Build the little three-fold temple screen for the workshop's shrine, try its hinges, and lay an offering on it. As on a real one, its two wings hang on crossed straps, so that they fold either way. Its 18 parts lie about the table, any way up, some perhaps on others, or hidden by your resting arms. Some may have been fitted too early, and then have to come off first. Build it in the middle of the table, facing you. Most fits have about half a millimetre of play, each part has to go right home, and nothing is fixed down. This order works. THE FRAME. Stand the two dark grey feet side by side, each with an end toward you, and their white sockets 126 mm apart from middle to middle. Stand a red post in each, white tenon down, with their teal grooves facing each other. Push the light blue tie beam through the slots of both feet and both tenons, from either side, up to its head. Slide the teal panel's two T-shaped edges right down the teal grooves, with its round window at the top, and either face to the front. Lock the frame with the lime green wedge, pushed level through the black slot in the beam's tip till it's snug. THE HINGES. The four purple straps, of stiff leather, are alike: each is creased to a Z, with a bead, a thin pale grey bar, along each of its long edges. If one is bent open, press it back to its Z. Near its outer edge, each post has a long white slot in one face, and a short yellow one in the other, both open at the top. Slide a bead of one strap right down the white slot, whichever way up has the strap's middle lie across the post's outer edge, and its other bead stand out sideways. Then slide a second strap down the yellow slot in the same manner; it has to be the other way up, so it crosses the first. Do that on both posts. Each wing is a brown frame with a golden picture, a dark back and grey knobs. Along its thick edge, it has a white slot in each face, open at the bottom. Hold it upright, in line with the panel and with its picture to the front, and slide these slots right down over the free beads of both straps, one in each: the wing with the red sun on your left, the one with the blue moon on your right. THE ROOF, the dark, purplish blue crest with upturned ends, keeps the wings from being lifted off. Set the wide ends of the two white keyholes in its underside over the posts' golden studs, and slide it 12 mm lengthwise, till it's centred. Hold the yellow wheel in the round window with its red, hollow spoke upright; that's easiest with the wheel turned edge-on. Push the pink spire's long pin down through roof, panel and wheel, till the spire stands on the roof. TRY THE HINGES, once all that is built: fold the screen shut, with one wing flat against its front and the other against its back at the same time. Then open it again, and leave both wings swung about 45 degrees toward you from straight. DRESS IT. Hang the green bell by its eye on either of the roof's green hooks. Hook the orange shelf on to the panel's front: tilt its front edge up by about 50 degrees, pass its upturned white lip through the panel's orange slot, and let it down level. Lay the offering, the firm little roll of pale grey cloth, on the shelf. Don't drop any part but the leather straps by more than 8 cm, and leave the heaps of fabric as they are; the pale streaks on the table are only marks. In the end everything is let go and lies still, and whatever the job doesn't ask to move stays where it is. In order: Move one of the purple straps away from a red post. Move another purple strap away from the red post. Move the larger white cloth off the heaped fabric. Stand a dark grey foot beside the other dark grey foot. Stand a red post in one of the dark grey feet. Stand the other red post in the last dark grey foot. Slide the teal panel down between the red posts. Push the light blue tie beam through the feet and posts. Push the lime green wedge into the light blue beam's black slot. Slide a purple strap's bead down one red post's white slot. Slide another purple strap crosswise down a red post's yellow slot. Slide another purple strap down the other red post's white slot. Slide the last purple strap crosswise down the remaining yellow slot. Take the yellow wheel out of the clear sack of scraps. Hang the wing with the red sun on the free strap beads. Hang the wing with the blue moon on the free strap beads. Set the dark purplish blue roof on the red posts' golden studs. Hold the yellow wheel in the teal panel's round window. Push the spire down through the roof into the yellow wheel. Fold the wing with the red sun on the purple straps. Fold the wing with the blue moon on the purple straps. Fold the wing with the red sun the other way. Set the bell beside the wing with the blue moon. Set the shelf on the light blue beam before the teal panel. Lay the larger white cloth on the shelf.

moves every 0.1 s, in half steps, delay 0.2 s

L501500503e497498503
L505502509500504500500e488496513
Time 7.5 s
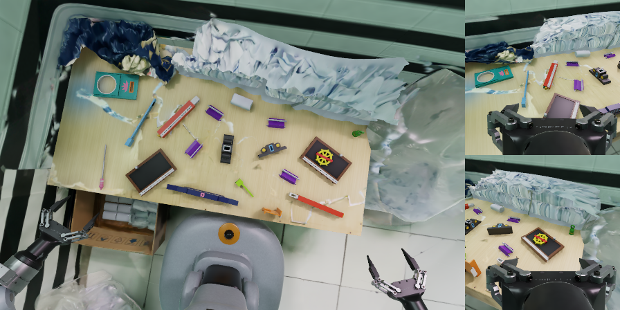C586 R609683192483558580598501520102e579643052 L385682229542557570586501448102e368656088

L514506519499510502500e477492525
L518512529498514504500e464486540
L524516538498518504500e457482552
L529522544498522506500e452476565
L536528549497526507500e447472578
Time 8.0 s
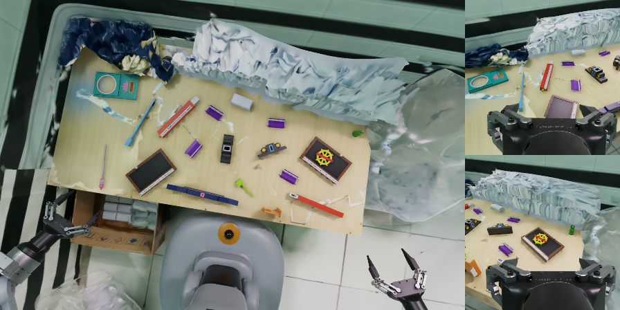C586 R609683192483558580598501520102e579643052 L390684235548558566580502440102e362653096

L544532552497528507500e448468591
L549538555496530509500e450464603
L556544553494534510500e455460616
L562550553493536512500e461456627
L565556552494536515500e473452636
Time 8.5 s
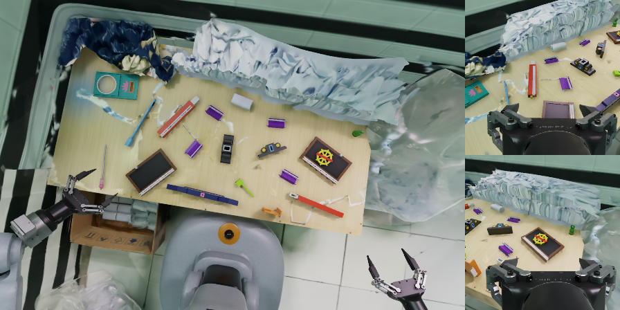C586 R609683192483558580598501520102e579643052 L403692248559564550560506420102e350645121

L567562547493538517500e486450641
L569566543494540519500e498450648
L568568541494540521500e514450651
L568570534493542523500e530452650
L565568531495542524500e544450647
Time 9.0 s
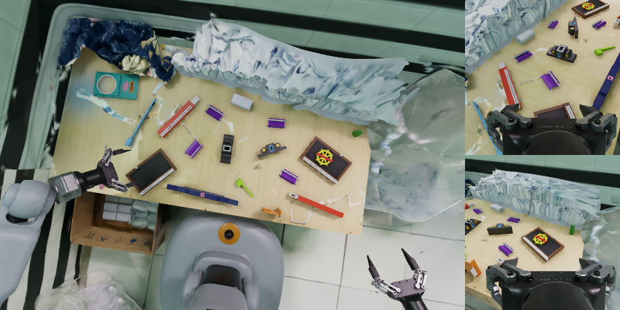C586 R609683192483558580598501520102e579643052 L422707260561575524526509404102e348632157

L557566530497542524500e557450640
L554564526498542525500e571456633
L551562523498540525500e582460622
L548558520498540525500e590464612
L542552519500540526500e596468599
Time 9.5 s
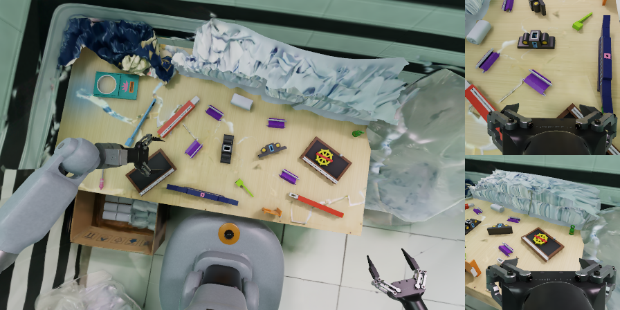C586 R609683192483558580598501520102e579643052 L439723267549587500485508401102e363621192

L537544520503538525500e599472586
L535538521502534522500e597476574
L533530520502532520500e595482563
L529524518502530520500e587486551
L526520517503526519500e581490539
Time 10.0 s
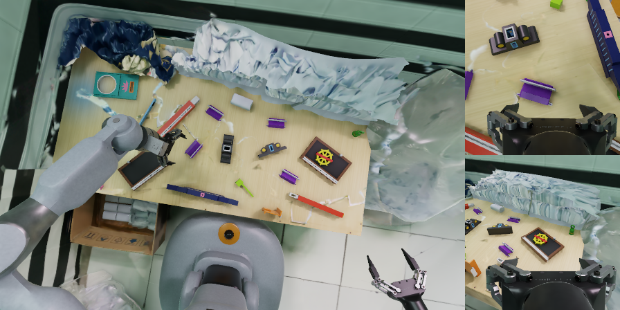C586 R609683192483558580598501520102e579643052 L451734271528595488451503413102e387614214

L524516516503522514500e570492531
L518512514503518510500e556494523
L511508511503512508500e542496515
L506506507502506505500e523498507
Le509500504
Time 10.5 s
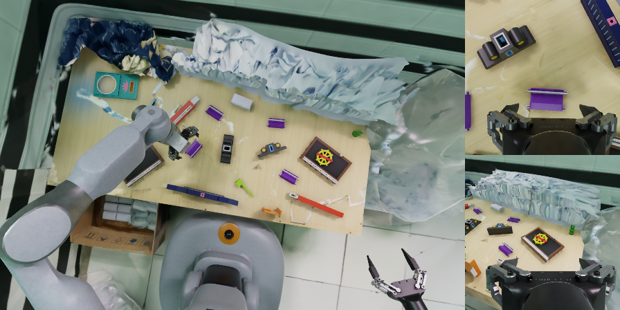C586 R609683192483558580598501520102e579643052 L456737274514598487436499423102e403611222

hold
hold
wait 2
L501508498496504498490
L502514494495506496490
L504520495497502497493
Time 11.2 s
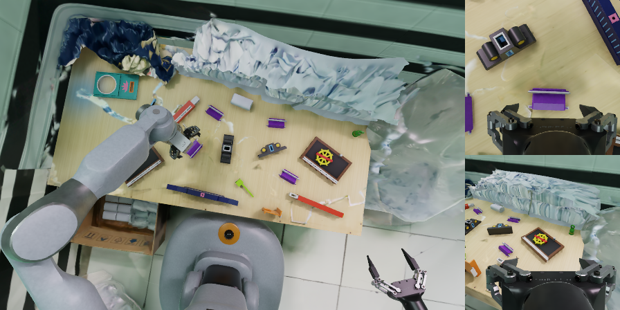C586 R609683192483558580598501520102e579643052 L457738274513598486434498425100e405612223

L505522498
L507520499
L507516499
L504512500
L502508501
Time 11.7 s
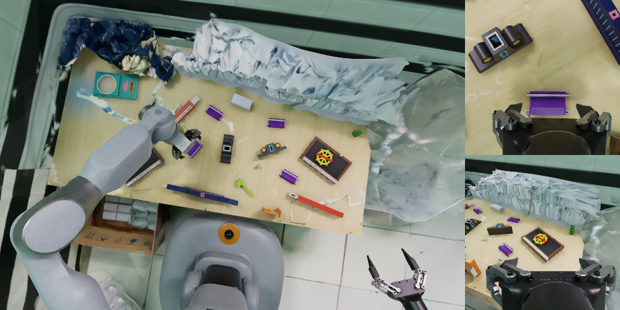C586 R609683192483558580598501520102e579643052 L457743273514598484433498426093e407615224

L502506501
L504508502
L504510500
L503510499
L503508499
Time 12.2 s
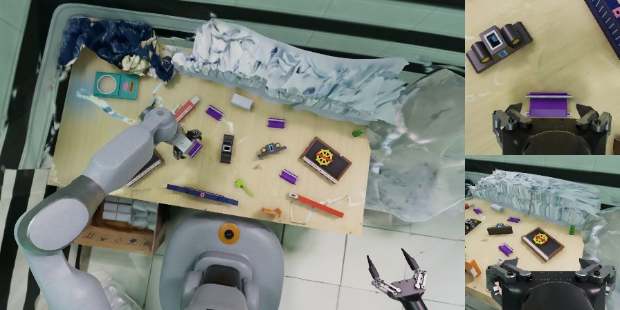C586 R609683192483558580598501520102e579643052 L458745273515598484433498426093e407616224

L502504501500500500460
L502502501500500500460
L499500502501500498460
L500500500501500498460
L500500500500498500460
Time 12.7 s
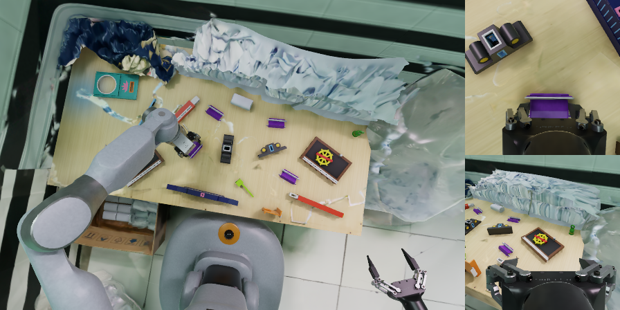C586 R609683192483558580598501520102e579643052 L458746273515598484433498426065e407617225

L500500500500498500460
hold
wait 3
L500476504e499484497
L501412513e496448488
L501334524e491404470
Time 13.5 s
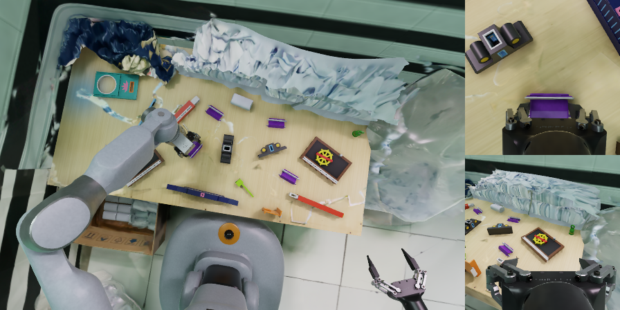C586 R609683192483558580598501520102e579643052 L458745272515597483433498425065e407613223

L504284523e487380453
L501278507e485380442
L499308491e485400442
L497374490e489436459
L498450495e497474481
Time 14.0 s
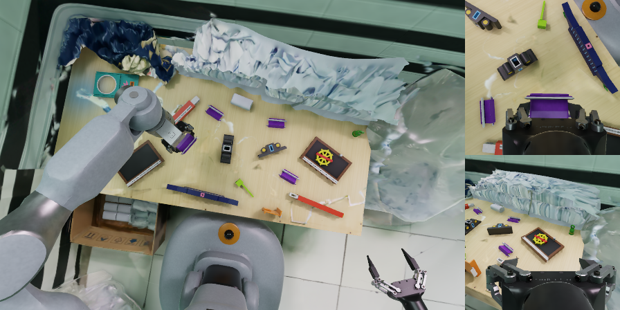C586 R609683192483558580598501520102e579643052 L458698273515597483433498425065e404593215

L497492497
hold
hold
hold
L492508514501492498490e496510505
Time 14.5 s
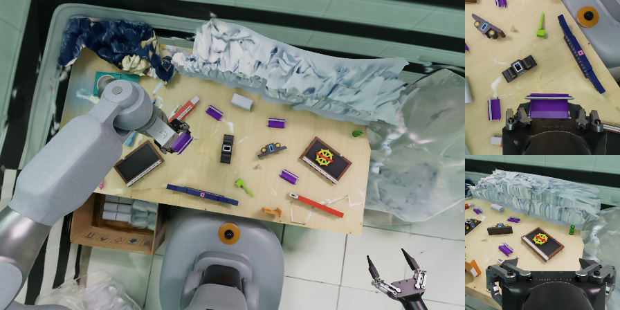C586 R609683192483558580598501520102e579643052 L458691273515598484433498425065e402590212

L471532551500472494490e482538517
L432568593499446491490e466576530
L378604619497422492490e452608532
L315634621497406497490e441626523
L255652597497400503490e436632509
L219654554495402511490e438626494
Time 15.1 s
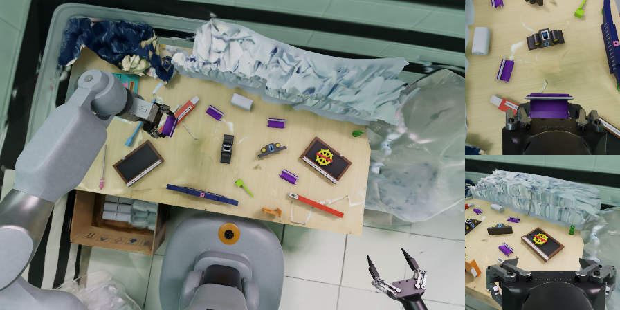C586 R609683192483558580598501520102e579643052 L435711296526596495481500402065e394606215

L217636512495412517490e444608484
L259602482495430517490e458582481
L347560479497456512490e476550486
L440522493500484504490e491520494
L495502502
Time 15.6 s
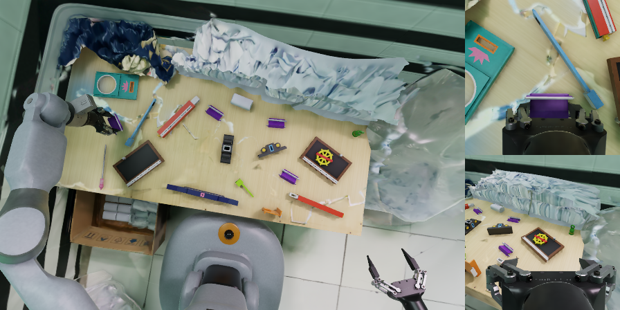C586 R609683192483558580598501520102e579643052 L373741300513599506549499413065e382629213

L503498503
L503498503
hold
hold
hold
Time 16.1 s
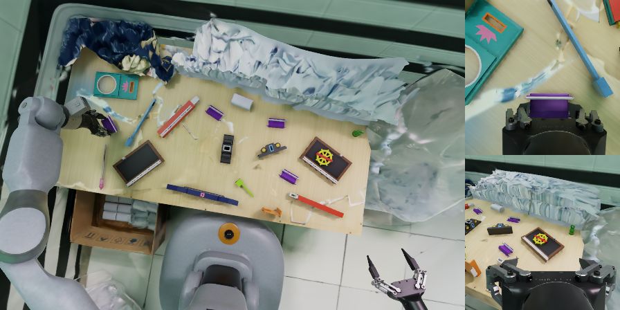C586 R609683192483558580598501520102e579643052 L372741300513599507550499413065e383631214

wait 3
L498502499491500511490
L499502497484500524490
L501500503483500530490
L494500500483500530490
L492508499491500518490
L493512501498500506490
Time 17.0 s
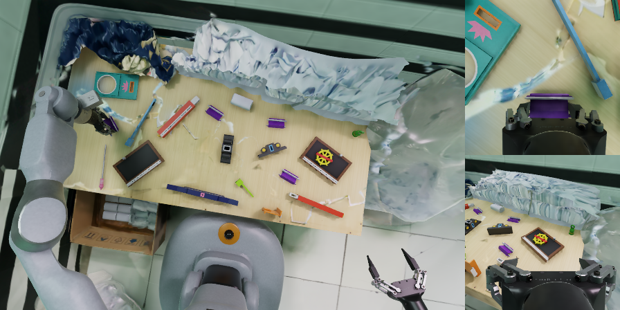C586 R609683192483558580598501520102e579643052 L373741300495600494550498413065e391633219

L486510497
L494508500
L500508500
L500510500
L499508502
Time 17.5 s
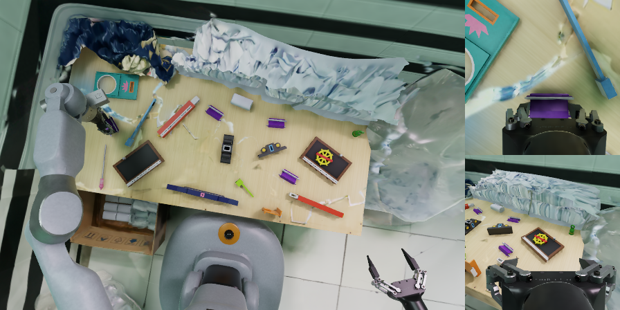C586 R609683192483558580598501520102e579643052 L372744300492599493550498413065e395636221

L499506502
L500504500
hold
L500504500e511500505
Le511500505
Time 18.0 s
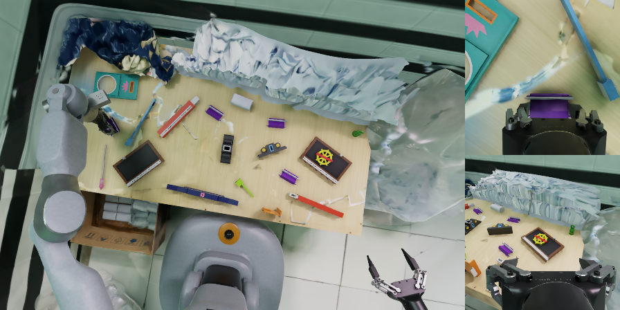C586 R609683192483558580598501520102e579643052 L372745300492599493550498413065e396638222

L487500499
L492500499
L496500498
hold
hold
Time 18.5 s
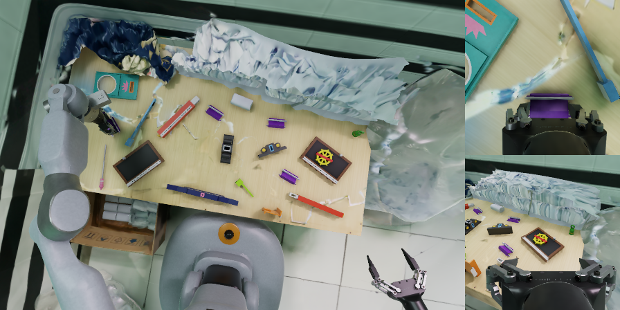C586 R609683192483558580598501520102e579643052 L372746300492599493550498413065e397637222

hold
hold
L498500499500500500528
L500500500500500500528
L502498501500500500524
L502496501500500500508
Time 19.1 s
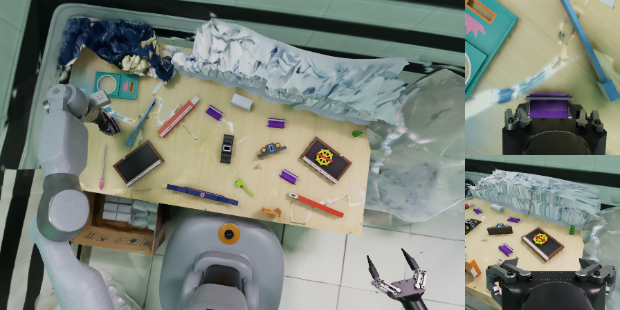C586 R609683192483558580598501520102e579643052 L372746300492599493550498413085e397636222

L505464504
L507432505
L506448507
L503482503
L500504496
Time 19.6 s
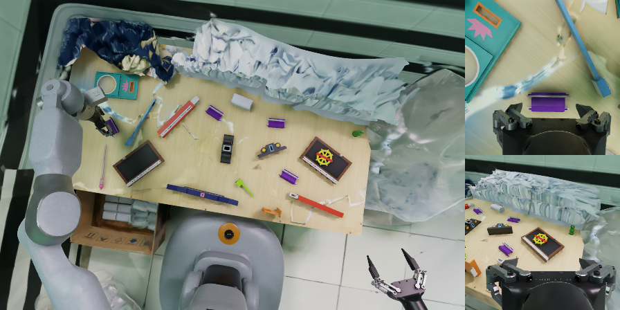C586 R609683192483558580598501520102e579643052 L373737301492600494550499413092e396631221

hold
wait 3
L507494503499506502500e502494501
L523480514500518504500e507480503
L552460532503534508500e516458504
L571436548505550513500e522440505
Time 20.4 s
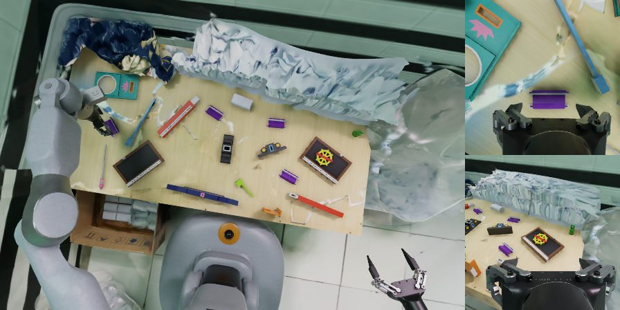C586 R609683192483558580598501520102e579643052 L373736301490599493545499411092e397627221

L591416557506562517500e525428502
L604398562509568521500e528420496
L618386565512572522500e527414492
L618378559514572523500e525414486
L618380550512568522500e525422482
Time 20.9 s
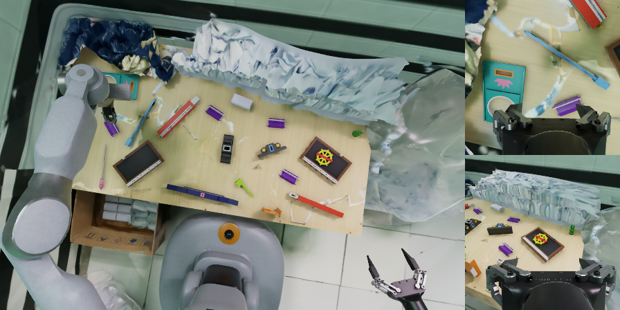C586 R609683192483558580598501520102e579643052 L393714315471595512490509401092e402612221

L603392538511558522500e520434482
L585416526510544517500e515450484
L554450511507526509500e509468489
L523480501503510503500e502486494
L504496500
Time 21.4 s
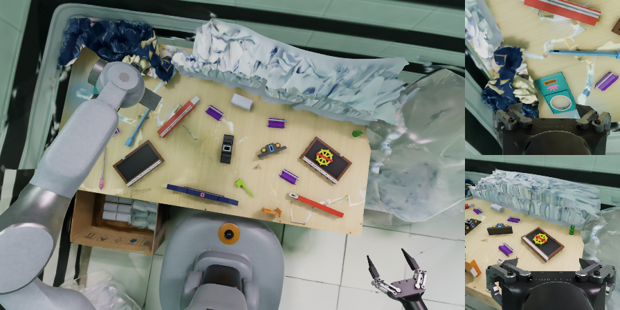C586 R609683192483558580598501520102e579643052 L415690324465587535445512417092e407597218

hold
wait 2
L504500506500504500500e502502501
L510504519503512503500e503506503
L520510536507524509500e506510507
L537520547510536513500e509514510
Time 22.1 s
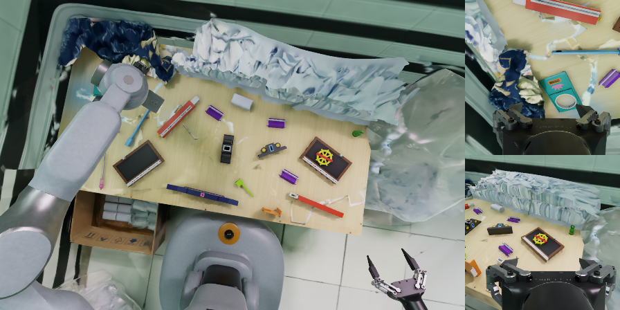C586 R609683192483558580598501520102e579643052 L416689326465586538441512420092e407597218

L557528551510546513500e508518512
L574538547507554514500e510524513
L594550538505562513500e512526513
L612564522501566513500e514528514
L622578498495568513500e515532517
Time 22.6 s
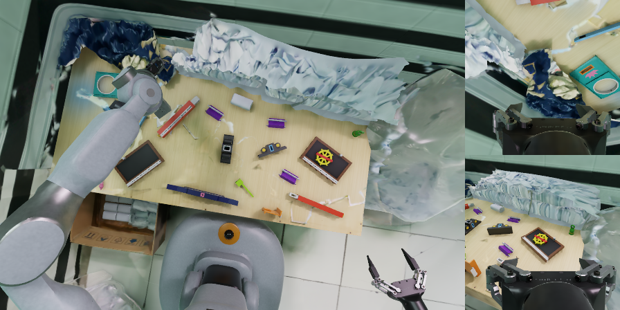C586 R609683192483558580598501520102e579643052 L431696340478577560411509456092e409601221

L630592473489570511500e516532515
L625598447485568509500e514532514
L613602425481564510500e513530512
L599602411479560509500e513530512
L582594406478552506500e511528509
